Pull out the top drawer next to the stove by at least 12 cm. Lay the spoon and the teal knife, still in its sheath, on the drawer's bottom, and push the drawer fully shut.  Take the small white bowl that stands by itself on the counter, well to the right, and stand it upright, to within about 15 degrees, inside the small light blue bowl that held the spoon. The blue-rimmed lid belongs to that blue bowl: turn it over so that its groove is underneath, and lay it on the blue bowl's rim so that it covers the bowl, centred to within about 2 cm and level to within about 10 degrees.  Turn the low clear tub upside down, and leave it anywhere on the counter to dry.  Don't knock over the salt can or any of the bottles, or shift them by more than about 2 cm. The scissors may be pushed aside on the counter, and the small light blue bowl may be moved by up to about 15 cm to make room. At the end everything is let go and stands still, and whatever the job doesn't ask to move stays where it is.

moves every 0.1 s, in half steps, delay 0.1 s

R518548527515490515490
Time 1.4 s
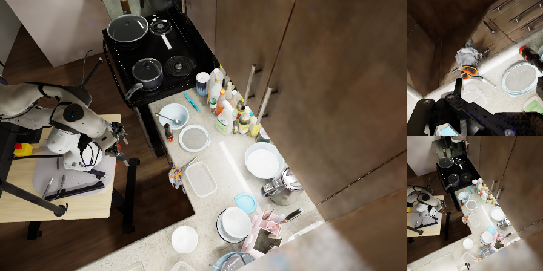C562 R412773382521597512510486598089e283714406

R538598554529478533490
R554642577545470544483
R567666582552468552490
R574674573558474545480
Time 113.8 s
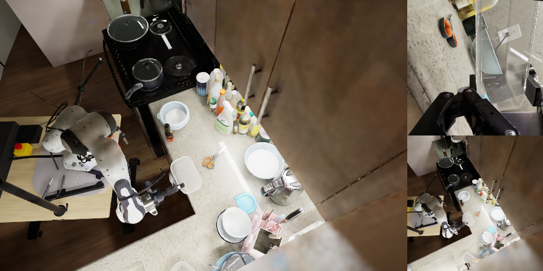C562 R476839356587506550517403483060e392730374

R508558494462496462490
R517544495482496473490
R523520493493498479490
R525504492497498484490
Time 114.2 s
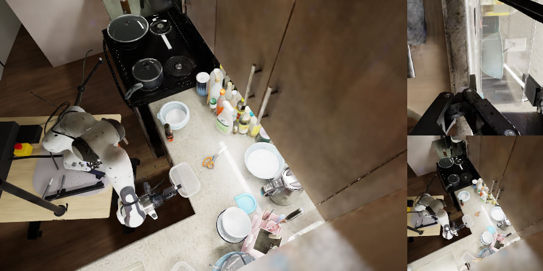C562 R474850356586504550505400499060e397739372

R523500493500500489490
R519498494501500493490
R517496493501500493490
R517496493501500493490
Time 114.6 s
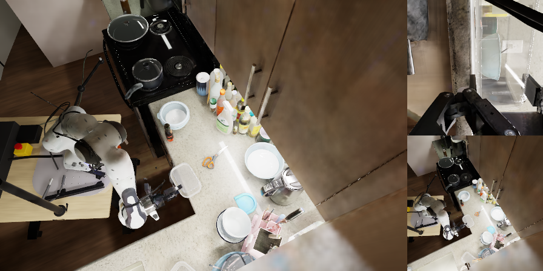C562 R475850356586503551503400500060e398741371

R516496496502500495490
R516496496502500495490
R514496496502500495518
R514496496502502495518
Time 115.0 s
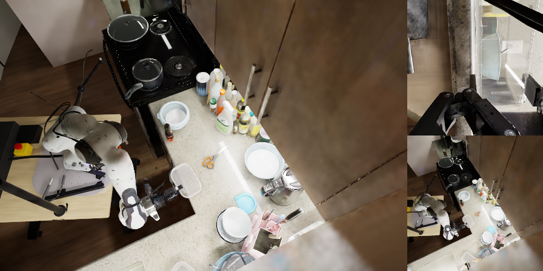C562 R476850356586502551502400501060e398742371

R511496495502502495518
R509494496503502497512
R507486497
R507480497
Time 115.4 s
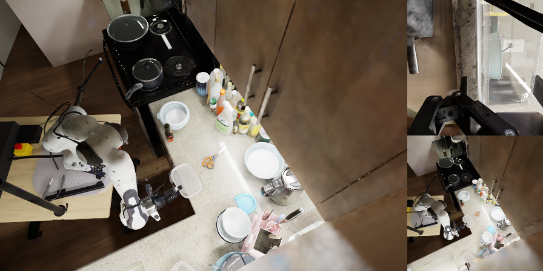C562 R477852356586502551502400500078e398743370

R504482498
R500484500
R498486501
R497488503
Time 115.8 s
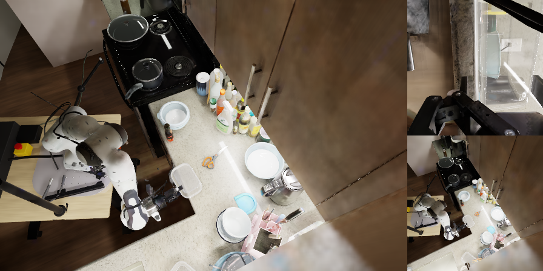C562 R477851355586501551501400500078e398743370

R497488503
R497492503
R496494502
R494496502
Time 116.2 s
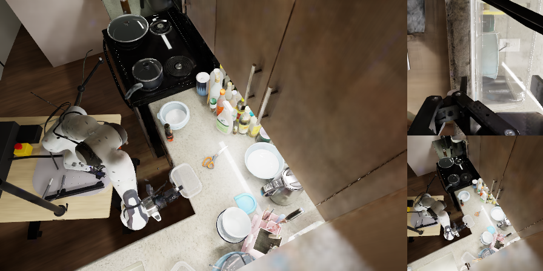C562 R478850355586500551500400500078e398743370

R494498502
R496500502
hold
hold
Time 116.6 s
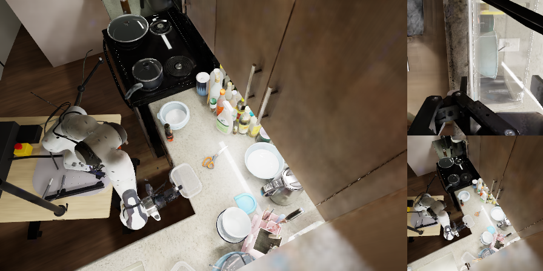C562 R477850355586500550501400499078e398742370

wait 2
R457500475
R414500450
R397502476
R399502512
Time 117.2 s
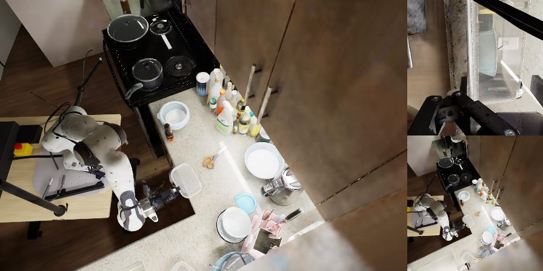C562 R470850351587500549501400498078e396742368

R433504532
R467502540495494498500
R486498530493494499460
R495496519493492499460
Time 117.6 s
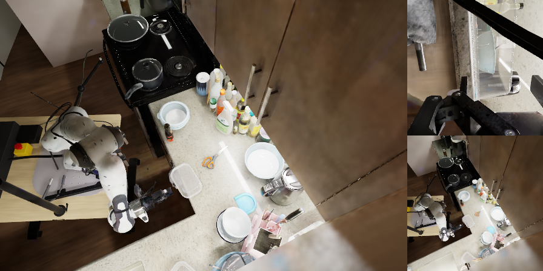C562 R462850353588499548501400496075e395741366

R513498525493494499460
R527500532493494499460
R542504537494494500461
R551508539494496500472
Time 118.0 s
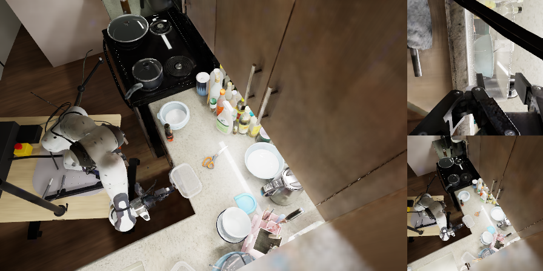C562 R464849357586498550500400497034e395740368

R560512533492500501482
R564512527494502502491
R565514525494502502500
R564514523
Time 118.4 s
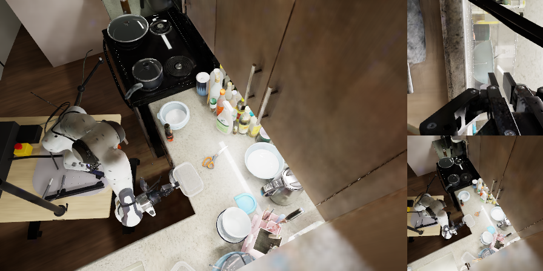C562 R471848363586498551499400498015e397739371

R549514512
R534512503
R522512495
R515512489
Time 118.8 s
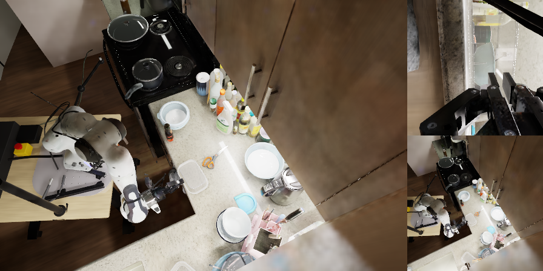C562 R476848366585498552499400499015e398739373

R515512489
R515512489
R512510493
R509508496
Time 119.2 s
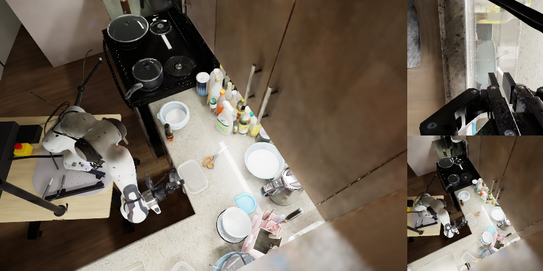C562 R477849364586500551500400500015e398739373

R506508500
R503506501
R501506502
R498506501
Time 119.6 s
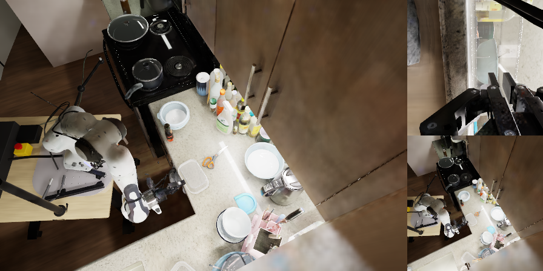C562 R478849364586500551501400500015e398740373

R498506501
R498506501
R500504500
hold
hold
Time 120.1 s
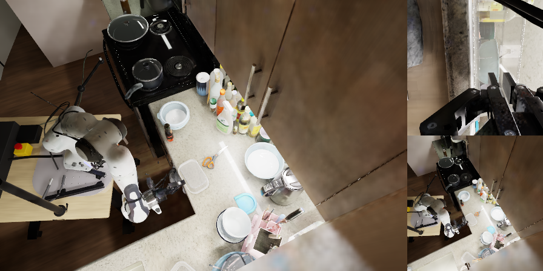C562 R477850364586501551501400499015e398740373

hold
R477486488
R457474475
R440454467494498502512
R428434467489494505512
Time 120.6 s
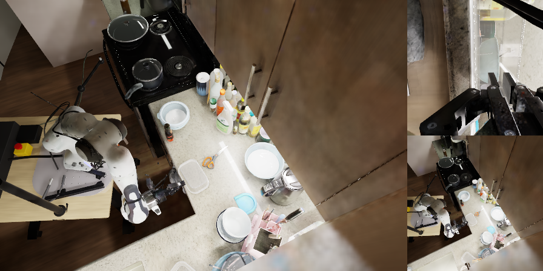C562 R476850361587502550501400501018e397738373

R432404477473486513540
R441378488461480521531
R452362499451476527540
R456354508446476531540
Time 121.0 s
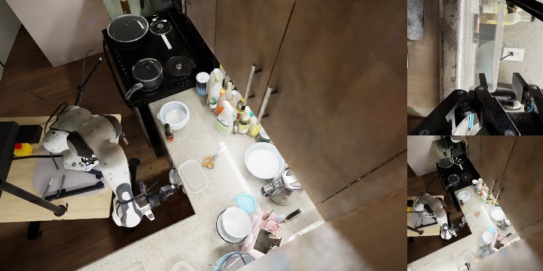C562 R469840355582517555509402517047e390728377

R462386518462484523540
R465426521477490512532
R464468524492496506522
R462502518498498505513
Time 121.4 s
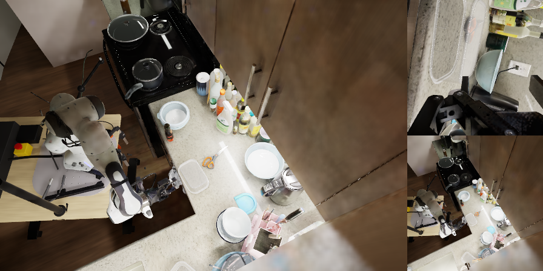C562 R468824355576532556514407534086e380713386

R465512515498498505500
R472506512
R480498509
R489492505
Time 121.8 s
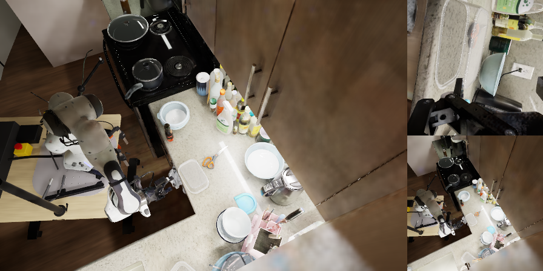C562 R465827356575534556517407533089e378712386

R495488504
R497490503
R499494503
hold
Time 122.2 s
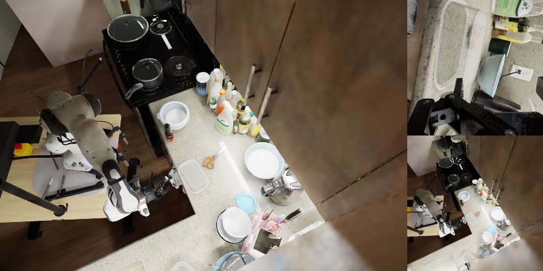C562 R464825357575534556516408534089e377711387

hold
R501504497
R501504497
R501504497
R501504497
R501504497
R501504497
R502504499
R502504499
R502504499
R502504499
R502504499
hold
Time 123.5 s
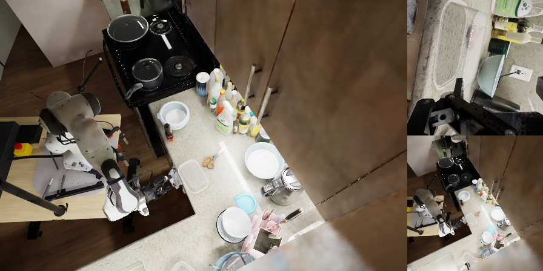C562 R464826357575534556516408535089e376711387

hold
hold
R504498498
R504498498
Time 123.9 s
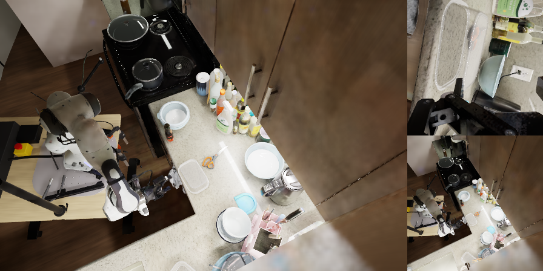C562 R464826357575534556516408535089e377711387

R504498498
hold
hold
hold
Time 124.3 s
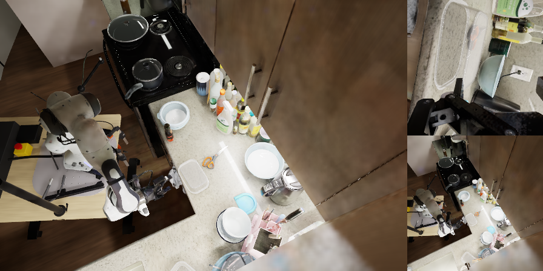C562 R464826357575534556516408535089e377711387

hold
hold
hold
hold
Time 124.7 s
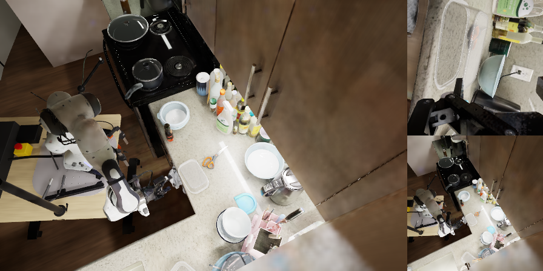C562 R464826357575534556516408535089e377711387

hold
hold
